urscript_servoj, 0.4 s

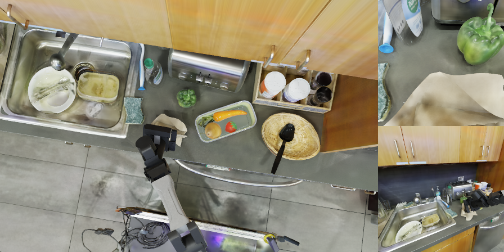R joints 35 122 94 -17 28 24, 480 263 58, 79 -2 -61, -2 -100 0, 74. Camera 357 123 1474, 12 3 -99, 16 -99 -1
servoj([0.6182, 2.1231, 1.6473, -0.2928, 0.4894, 0.4233])
rq_move(1)

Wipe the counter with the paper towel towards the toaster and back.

servoj([0.6089, 2.1353, 1.6177, -0.2740, 0.4647, 0.4077])
